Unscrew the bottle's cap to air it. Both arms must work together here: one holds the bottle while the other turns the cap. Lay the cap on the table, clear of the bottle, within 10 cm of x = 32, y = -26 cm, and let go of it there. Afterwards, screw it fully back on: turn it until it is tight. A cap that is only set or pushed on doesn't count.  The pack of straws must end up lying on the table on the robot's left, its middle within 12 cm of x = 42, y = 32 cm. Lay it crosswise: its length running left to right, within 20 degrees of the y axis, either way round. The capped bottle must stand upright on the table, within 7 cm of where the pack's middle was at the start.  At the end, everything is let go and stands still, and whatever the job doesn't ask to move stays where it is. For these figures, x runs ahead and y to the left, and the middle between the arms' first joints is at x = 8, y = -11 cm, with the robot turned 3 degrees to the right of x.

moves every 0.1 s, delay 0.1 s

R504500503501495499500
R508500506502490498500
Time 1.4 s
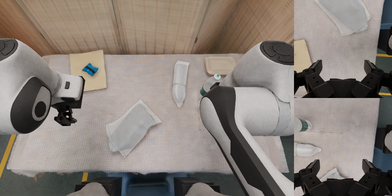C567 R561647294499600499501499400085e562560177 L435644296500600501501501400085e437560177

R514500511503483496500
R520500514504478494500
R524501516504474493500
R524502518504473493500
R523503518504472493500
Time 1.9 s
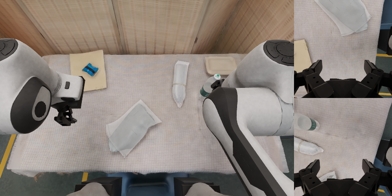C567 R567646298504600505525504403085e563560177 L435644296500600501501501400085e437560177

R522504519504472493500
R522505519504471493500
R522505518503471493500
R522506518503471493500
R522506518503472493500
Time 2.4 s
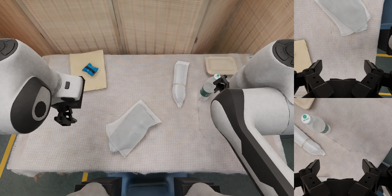C567 R574645305508599514557507418085e566559178 L435644296500600501501501400085e437560177

R522506518504472493500 L511505506500496500500
R522506518504472492500 L521509513500493500500
R520507516504474493500 L533515519500489500500
R517507513503476494500 L542521524499487500500
R515508512502478494500 L546524526498486499500
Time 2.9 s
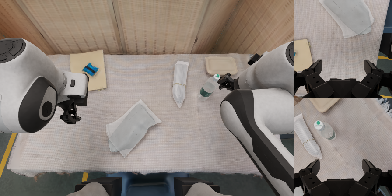C567 R582644311509597523580506440085e569559180 L441645299499600504509504400085e438558180

R514508511502480494500 L546525528497485499500
R513507511503480494500 L545524529497485498500
R513507511503480494500 L545523530497485498500
R510508508502485496500 L534517523497489498500
R510508508502485496500 L535517522497489499500
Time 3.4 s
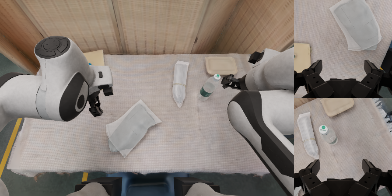C567 R587644315509595529592504460085e572559181 L455653308499600503526503403085e440554192

R511508509502484496500 L537518523498487498500
R512507511503482496500 L542519525498486498500
R510508508502486497500 L534517520498489498500
R510507509502486498500 L535518521497489498500
R511506510502485499500 L537519523498488498500
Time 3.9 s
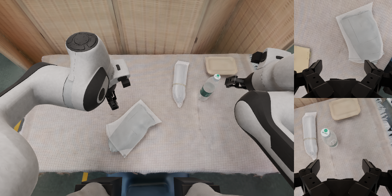C567 R590644317505594533597503476085e576559182 L466657314498600502539503408085e442552204

R512506512503482499500 L542521525498486498500
R510505510502486499500 L534518520498489499500
R511504511503486500500 L535519521498489499500
R511503513503485500500 L535520524498488499500
R512502514504483501500 L538521527499486500500
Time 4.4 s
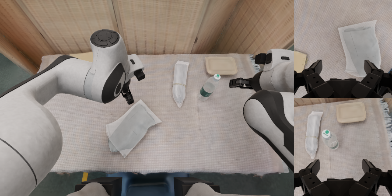C567 R594645320499593538600503493085e581560182 L479662321501600502552501415085e444552216

R509503512503487501500 L529518522498490501500
R508502512503486502500 L532519523498490501500
R508502513503485502500 L534520525498489501500
R509502515504483502500 L538522528499487501500
R507502512503487502500 L531519522499490500500
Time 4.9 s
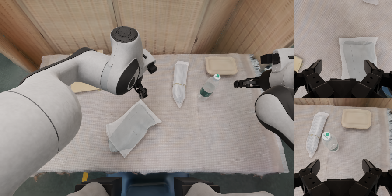C567 R598645323491591541599504512085e587561184 L490667328500600501564501423085e445554228

R508501512503487502500 L534520523499490500500
R507501513503485502500 L535521524499489500500
R509500514504483502500 L539522527500487501500
R507501511503487502500 L532519522499490501500
R507501510503486503500 L534520523499490501500
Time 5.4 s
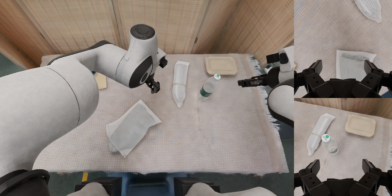C567 R603645327484589543596504528085e594563187 L501672335500600501574501433085e448558241

R506500510503485503500 L535521524499489500500
R507499510503482504500 L538522527499487501500
R504499507502486504500 L530519522499490501500
R504497507503485504500 L531521523499490501500
R503496507503484504500 L531522524499488502500
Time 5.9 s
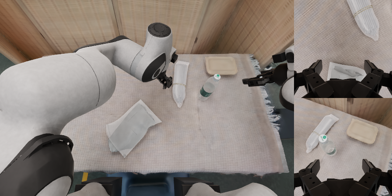C567 R607646330477587543591503542085e600564190 L513677341502600501582499442085e451563251

R504496508504481505500 L535522527499486502500
R502496506503485506500 L527519522499490502500
R503496507504484506500 L530520523499490502500
R503496507504483506500 L531521525499489503500
R504496509505481506500 L535522528499486503500
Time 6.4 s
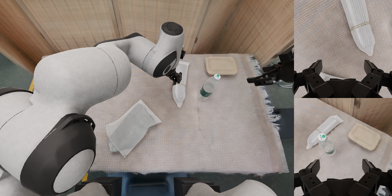C567 R611646333469586541581502558085e607568193 L525682348502600501589498455085e457571261

R501496507504485506500 L528519523499490503500
R502496508504485506500 L530521524499490502500
R502496508504484506500 L530522525499489503500
R504496508504483506500 L530521526500488503500
R503497507504485506500 L525518523500490503500
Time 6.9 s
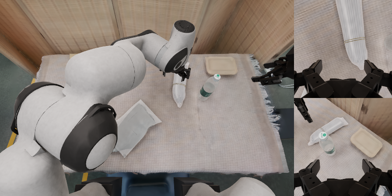C567 R614646335460584538570501571085e614573196 L536687355502600500595498468085e463581268

R502497507504486506500 L523517520500491503500
R501497506504488505500 L519516518500492503500
R500497505503489505500 L516514517500493503500
R500498505503490504500 L514512516500494503500
R500498504502491504500 L512511514500495503500
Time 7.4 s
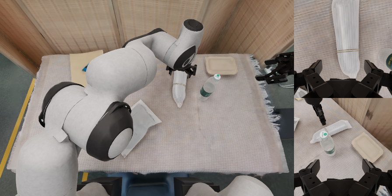C567 R616645338454581535561501579085e619577199 L544691360502600499597498477085e469589273

R500499503502492503500 L509510511500496502500
R500499502502493503500 L508509510501496502500
R500499502502493503500 L507509509501496503500
R500500502502493503500 L507509508500496503500
R500500503502493503500 L507509508500496503500
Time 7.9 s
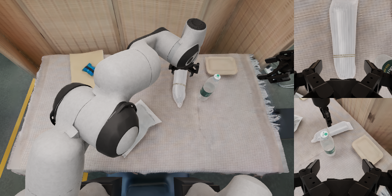C567 R617645338451581534557500582085e621578201 L547692362502600500598498481085e472594274

R499500502501494503500 L505509507500497503500
R498500502501495503500 L503508506500498502500
R498500501501496503500 L501507505
R498501500501496502500 L500506504
R498501500501496502500 L499505503
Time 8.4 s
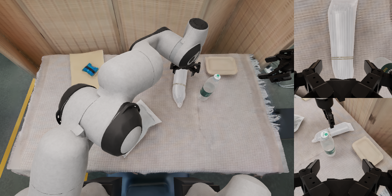C567 R617645339450580533554500584085e623580202 L548693363502600499598498482085e473596275

R499501500501497502500 L499505503
L500505502
L500504502
L501503501
hold
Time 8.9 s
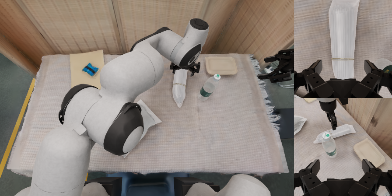C567 R616645339446578532552501585085e624582202 L548695364501600499599499483085e474597276

hold
L499498501
L498498500
hold
hold
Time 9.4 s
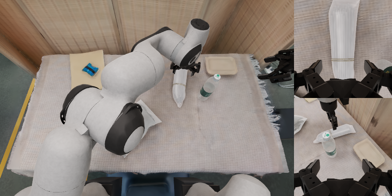C567 R617645339447578532552500585085e625583202 L548695364500600500599500483085e474598276

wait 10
R500508499501498503500
R499516498503495506500
R498528497506490512500 L499511501
R496536498509486517500 L499523502
R493541500511483523500 L500538503
R490542502512483527500 L501549506
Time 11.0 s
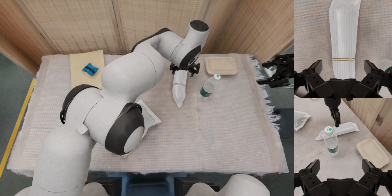C567 R618654336440575528544502590085e629588203 L547698363499600499599500483085e474599276

R489530506511487524500 L503543507
R489527507512488525500 L505543508
R490525506512488526500 L506540508
R492526505512489527500 L507534508
R493528506512490530500 L508530509
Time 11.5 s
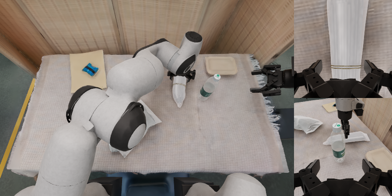C567 R616667335420556522529503596085e639608206 L546712362499600498599500484085e475604278

R487531509511492531500 L508525509
R481532510511493530500 L509520510
R482523511509496524500 L509515510503501500500
R480518512508498518500 L508512510
R482513511506499513500 L507511510
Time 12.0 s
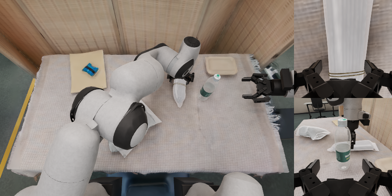C567 R612681335408533518521503598085e643626211 L546717362500600498599500483085e476607279

R483510509505499508500e501514509 L506510510
R485510508505500506500e500507508 L506510510
R487510509505500505500 L506509510
R490506509504501505500 L505506508
R490505509504502505500 L505501506
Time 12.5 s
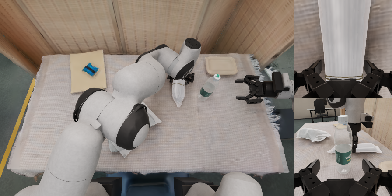C567 R608685336406530517518503598085e644632212 L547720364499600499599501483085e477610279

R490504509504502505500 L504496503
R489505509504502505500 L502494501
R488506509504502505500 L500494499
R487507509504502505500 L498496498
R488505508505502505500 L497498497
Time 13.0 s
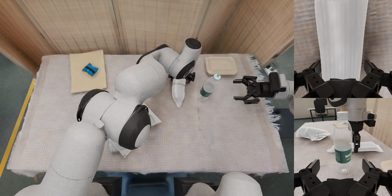C567 R607688336406531516518504598085e644632213 L548720366500600501599500483085e478612280

R489502507505502505500 L497498496499500500460
R490500507505502505500 L497498496499500500460
R491499506504502505500 L497498496499500500460
R491498506504502505500 L497499496499500500460
R491498506504502505500 L497500496499500500460
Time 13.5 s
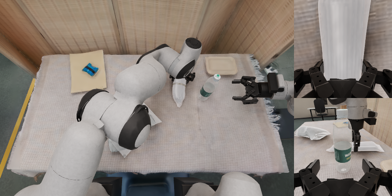C567 R607688337406530517518503598085e644632214 L548719366500600501599500483069e478612279

R491499506504502505500 L497499497499500500460
R493500504503501504500 L498499497
R496500502502501503500 L498499498
L499499499
R501498501
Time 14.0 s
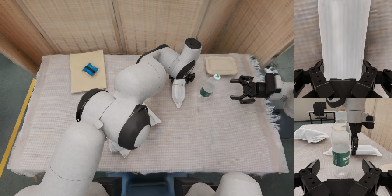C567 R604689338405525519520500598085e644633214 L548719365499600500599501483069e478611279

R502498500
R503498499
R503498499
R503498499
R502498499
R502498499
R501499499
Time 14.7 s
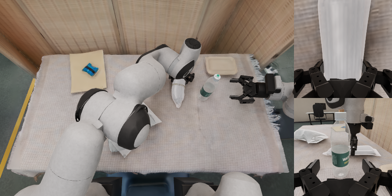C567 R604688338405525520520500598085e644634214 L547719365499600500599501483069e477611279

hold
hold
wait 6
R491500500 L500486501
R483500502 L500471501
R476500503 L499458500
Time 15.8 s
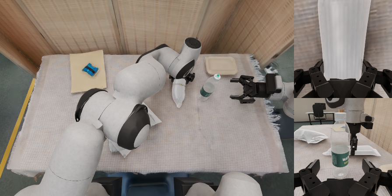C567 R604688338405525520520500598085e644634214 L548718365500600500599500483069e477610279

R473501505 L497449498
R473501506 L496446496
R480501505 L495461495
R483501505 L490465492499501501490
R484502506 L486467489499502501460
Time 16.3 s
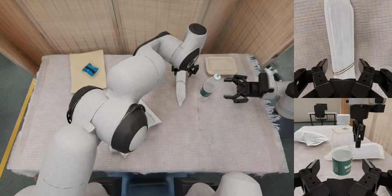C567 R595688339405524518519499598085e644634214 L549698367501600501599499483054e475601276

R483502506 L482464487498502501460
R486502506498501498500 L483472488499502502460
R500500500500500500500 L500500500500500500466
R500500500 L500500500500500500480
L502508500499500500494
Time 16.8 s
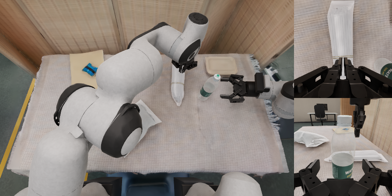C567 R592687339405524519519498598085e644634214 L546689366501600501598499481001e473594274

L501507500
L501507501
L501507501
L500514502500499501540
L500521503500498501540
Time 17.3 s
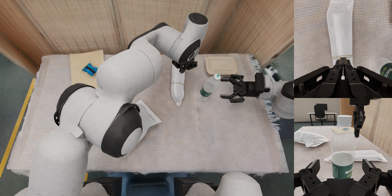C567 R592687339405524519519498598085e644634214 L546689365502600501598499481002e473595275

L499528504500497501540
L499531506500496501540
L500532508501495501540
L500531510501494501540
L501530510502494501537
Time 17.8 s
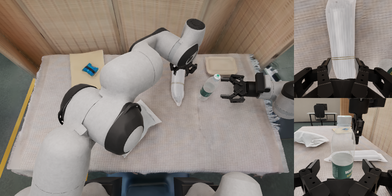C567 R592687339405524519519498598085e644634213 L545697365501600498598499481054e474598276

L502529511502494501525
L502534510502494501514
L503538509502495501500
L504531508503496501500
L504531507503497501500
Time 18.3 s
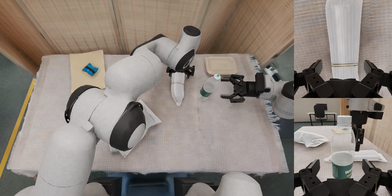C567 R592687339405524519519498598085e644634213 L544708366501600497599499485085e475604278

L504528507503497501500
L504526507503497502500
L504522507503497502500
L504520507503497502500
L505518507503497501500
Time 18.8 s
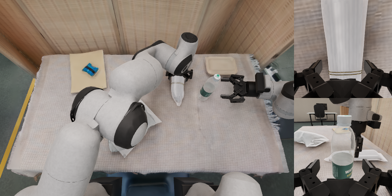C567 R593687339405524519519499598085e644634213 L544716366501600497599499485085e476608280

L504517507504497501500
L504515507504497501500
L503515507503497502500
L503515506503497502500
L503515506503497502500
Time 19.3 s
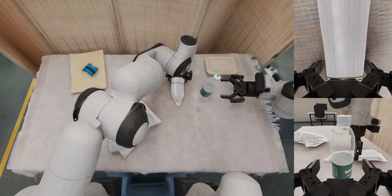C567 R592688339405524519519498598085e644634213 L545719366501600497599498485085e476611280

L503514506503497502500
L503511506503497502500
L503508506503497502500
L503507506503497502500
L503506506503497502500
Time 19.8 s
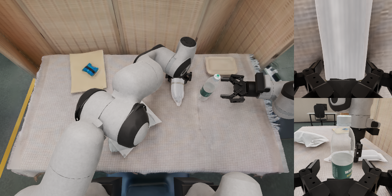C567 R592687339405524519519498598085e644635213 L545721366501600497599499485085e477612280

L503506506503497502500
L503506505503498501500
L503505503
L501503502
hold
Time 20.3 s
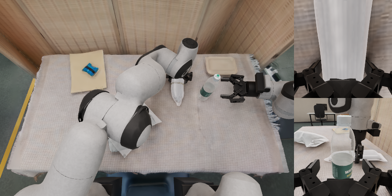C567 R592687339405524519519498598085e644635213 L546722367499600500599501487085e478614280

L499502501
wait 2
L499498500
L499495500
L499495500
L499495499
L499495498499500500460
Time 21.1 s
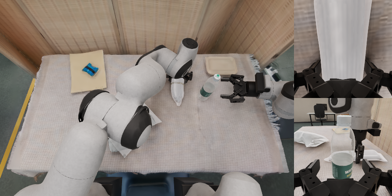C567 R592687339405524519519498598085e644635213 L546722368500600500599500487085e478614280

L499495498499500500460
L499495498499500500460
L497499497499501501460
L497500496499501501460
L497499496499501501460
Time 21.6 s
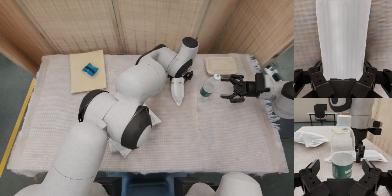C567 R592687339405524519519498598085e644635213 L546721368500600501599500488070e478614280

L497499496
L497499496
L497499496
L497499496
L497499496
L497499496
L497499496
L498499497
L499499498
hold
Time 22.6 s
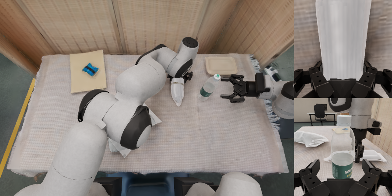C567 R592687339405524519519498598085e644635213 L545721367499600500599501487070e478613280

hold
hold
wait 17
R496502502 L501485501
R492504504498501499500 L501470501
R489505505 L500456501
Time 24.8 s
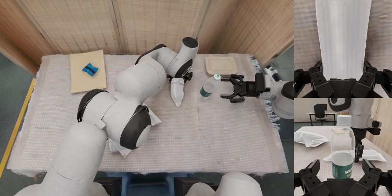C567 R592687339405524519519499598085e644635214 L546719368500600500599500487070e478611279

R486505506 L498447498
R485505507 L496444495
R487505506 L496459493
R487505506e500493505 L493462490
R487506506e500493504 L490463488
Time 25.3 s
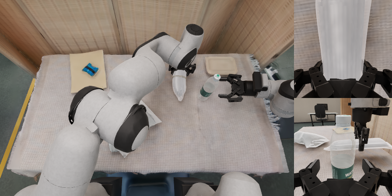C567 R590688340405524517518500598085e643635215 L545701369499600502599501487070e476602277

R485505506 L487460487497501500490
R487504505 L489467488497501500490
R487503505 L484466485497504499490
R487503505 L479466482497506499490
R486503505 L474465478497507499490
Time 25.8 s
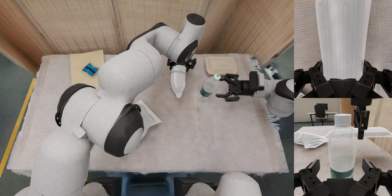C567 R586688341405524517518500598085e643635216 L541689368498600502599502483070e472593273

R488503504 L477472480497505499490
R488503504 L472475477497505499490
R488503504 L468479474497505498490
R488503505 L463481472497506498490
R489503504 L471485476498504497490
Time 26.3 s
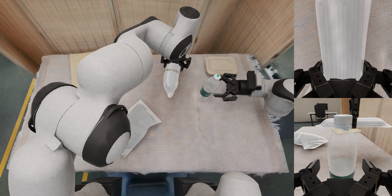C567 R584688341405524518518500598085e643635216 L530680362497600501597503474070e466582268

R490503504 L468487475498505497490
R490503504 L467489474498508497490
R490503504 L462490472498510497490
R491503504 L470492477498507496490
R493504504 L468492477499507496490
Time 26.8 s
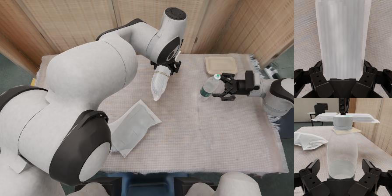C567 R582688342405524518518499598085e643635217 L517676356496600500593504463070e459572261

R494504503 L466492476499508496490
R495504503 L462493474499510497490
R495503502 L470494478499507497490
R497501501 L468494478499507496490
L467494478499508496490
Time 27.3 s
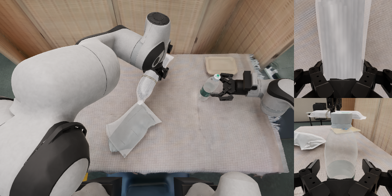C567 R580690343405525519520500598085e643634217 L504675349496600500588504452070e453565253

R500498500 L462495476499509496490
R501498500 L470495481500506496490
L469494480500506496490
L467494479500507496490
L463494477500508496490
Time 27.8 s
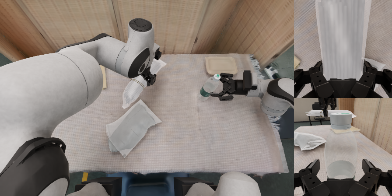C567 R581689342405526519520501598085e643633217 L491675342496600500581503441070e448560245

L470494482500505496490
L468494481500505496490
L466493481501506496490
L462494480501508496490
L469494484501506496490
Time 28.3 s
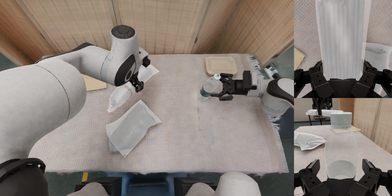C567 R580689342405526519520501598085e643633217 L478676335497600499573502432070e444556237

L467493483501506496490
L466493482501506496490
L462493480501507496490
L470493484501505496490
L468492484501505496490
